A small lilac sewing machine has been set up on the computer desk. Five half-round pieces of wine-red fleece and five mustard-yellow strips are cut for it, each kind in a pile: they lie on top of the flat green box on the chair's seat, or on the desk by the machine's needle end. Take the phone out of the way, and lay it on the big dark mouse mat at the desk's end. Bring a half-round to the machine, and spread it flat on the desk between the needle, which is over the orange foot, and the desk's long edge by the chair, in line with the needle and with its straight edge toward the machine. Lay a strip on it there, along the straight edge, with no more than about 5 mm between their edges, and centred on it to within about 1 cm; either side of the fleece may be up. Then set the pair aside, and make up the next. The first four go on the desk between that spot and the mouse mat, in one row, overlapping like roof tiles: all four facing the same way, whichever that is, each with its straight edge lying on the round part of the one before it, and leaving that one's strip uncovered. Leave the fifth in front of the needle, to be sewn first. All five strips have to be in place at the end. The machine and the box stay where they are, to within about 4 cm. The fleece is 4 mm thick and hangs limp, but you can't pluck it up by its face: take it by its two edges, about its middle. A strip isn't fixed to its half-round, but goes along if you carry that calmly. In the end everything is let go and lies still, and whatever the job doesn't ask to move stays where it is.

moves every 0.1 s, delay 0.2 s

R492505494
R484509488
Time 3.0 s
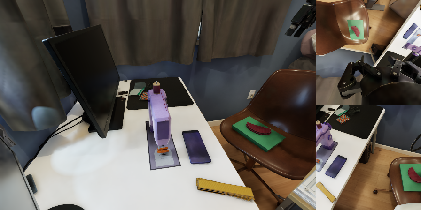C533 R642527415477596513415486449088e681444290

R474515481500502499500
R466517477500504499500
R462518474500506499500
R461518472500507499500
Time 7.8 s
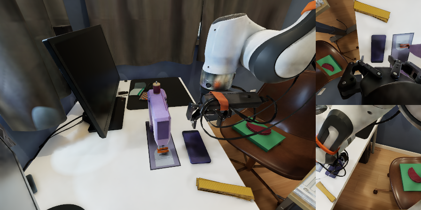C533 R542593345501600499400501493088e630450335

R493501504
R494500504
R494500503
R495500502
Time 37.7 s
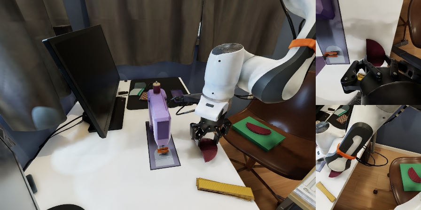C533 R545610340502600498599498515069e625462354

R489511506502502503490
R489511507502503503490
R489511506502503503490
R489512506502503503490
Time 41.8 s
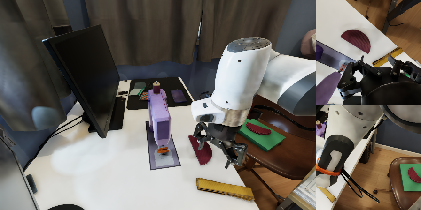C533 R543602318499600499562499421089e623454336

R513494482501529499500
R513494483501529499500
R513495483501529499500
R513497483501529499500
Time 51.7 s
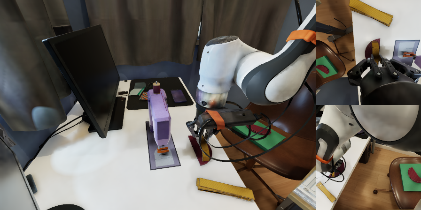C533 R540605339502600499401502487025e619455332

R488520506
R489520506
R489520506
R489520506
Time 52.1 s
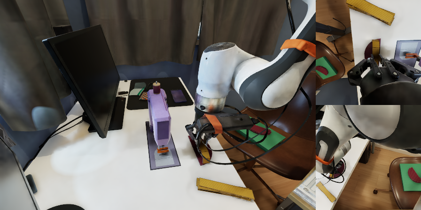C533 R539608340502600499401502488025e617457333

R489517506
R489515506
R489512506
R490511506
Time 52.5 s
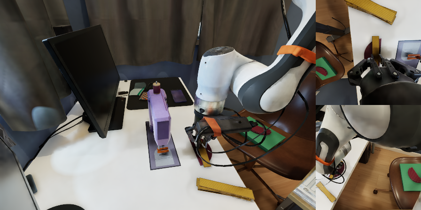C533 R539610340502600498401502488025e615458333

R490510506
R490510506
R492510504
R494508502
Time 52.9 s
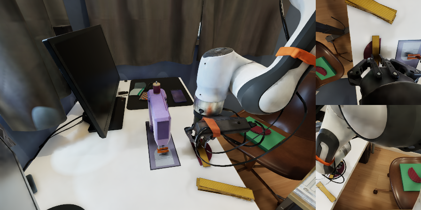C533 R538611340501600499401501487025e614459334

R496505501
R498501501
hold
R501497500
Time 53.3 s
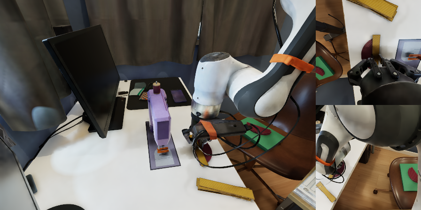C533 R536614341501600500401501487025e612461334

R502497500
R502497500
R502497500
R502498500
R502498500
R502498500
R502498500
R503498500
R503498499
R503499499
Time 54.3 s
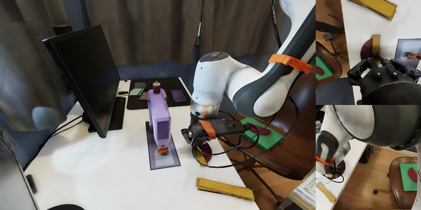C533 R536613341500600500401500487025e612461334

R503499499
R503500499
R502500499
hold
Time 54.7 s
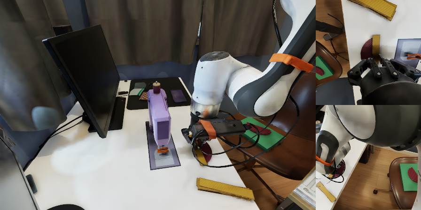C533 R536613341500600500401500487025e612461334

hold
hold
hold
R500500500500500500540
R500501500500500500540
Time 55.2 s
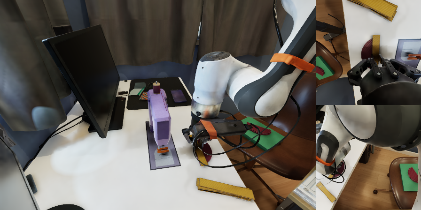C533 R537613341500600500401500487025e612461334

R502501500500500500540
R504502501500500500540
R508503501500500500540
R510503503500500501532
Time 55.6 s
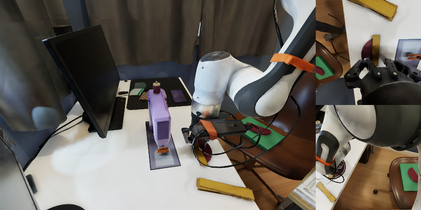C533 R537613341501600500401501486061e613460334

R510505504500500501523
R509505504500500501513
R508506504
R505505503
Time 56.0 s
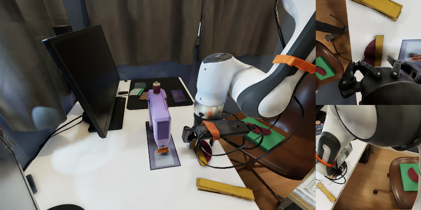C533 R540614341502600500401502487089e613460334

R503506503
R501508503
R500508503
R499507502
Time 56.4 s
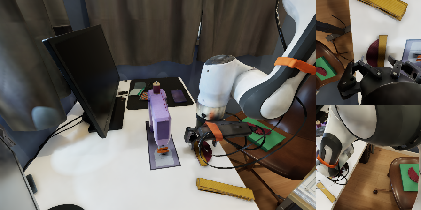C533 R542615341502600500401502487089e613460334

R498507502
R497506501
R496506502
R496506501
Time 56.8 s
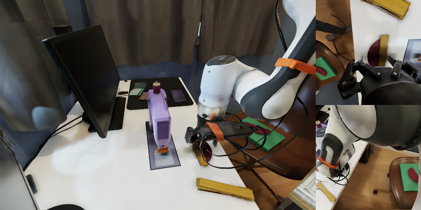C533 R543616342502600500401502487089e613460335

R496506502
R497506501
R498505501
R498503500
R498501500
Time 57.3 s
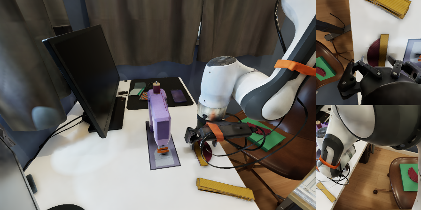C533 R543617342501600500401501487089e612461335

R498500500
R498499501
R498499501
R498499501
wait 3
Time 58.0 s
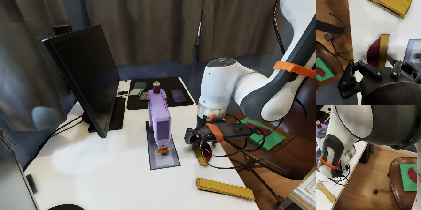C533 R542617342500600500401500487089e612461335

hold
hold
R501501500500500500472
R501501500500500500472
R501501500500500500475
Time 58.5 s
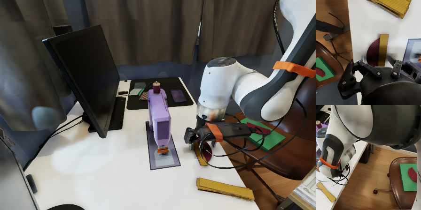C533 R542617342500600500401500487080e612461335

R500500500500500500486
R500500500500500500491
R500500500500500500491
R500500500500500500491
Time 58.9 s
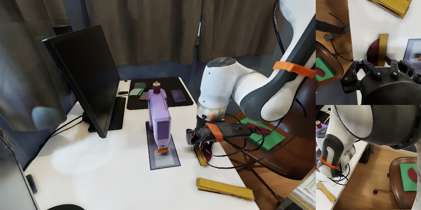C533 R542617342500600500401500487070e613460335

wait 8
R500489500
R500479500
R500466501500496500490
R502455502500492499490
R503452505499485499490
R505454509499479499490
R507463514499476499490
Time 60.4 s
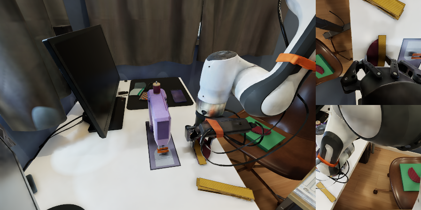C533 R539608344499600501403499477070e617457334

R508471517498474498490
R507479518498473498490
R505483518498472498490
R502486518498472499490
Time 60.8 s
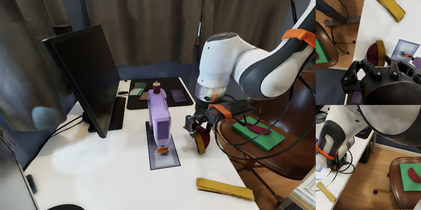C533 R540601349499600502410500455069e621454334

R500488519498472499490
R500490520498472499490
R499492521498472498490
R498493521498471498490
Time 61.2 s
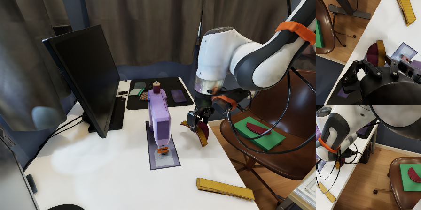C533 R539599356499600501427500432069e623454337

R497495521498471498490
R496497522499471499490
R496499523499471499490
R496503522499471499490
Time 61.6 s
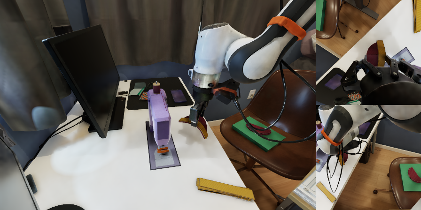C533 R539597363499600501448501414069e624454340

R496506521498471499490
R496511518498471499490
R496515516498471499490
R496520511499471499490
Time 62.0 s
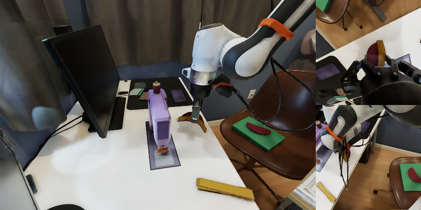C533 R538599370499600501475501403069e623457344

R495523507499471499490
R495525503499479500490
R493524501498486501490
R493521501498492502490
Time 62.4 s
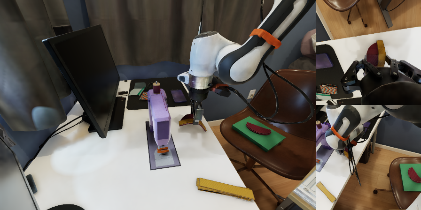C533 R539607372502600501503501400069e621462349

R493517502499495502490
R494511504500497502490
R494508504500497502490
R494506504
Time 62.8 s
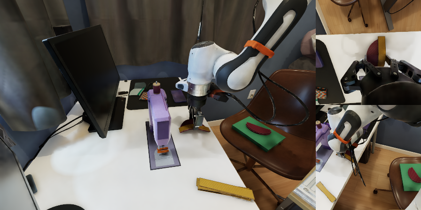C533 R539612372502600500507500400069e619465352

R494507503
R494508502
R494508502
R494506502
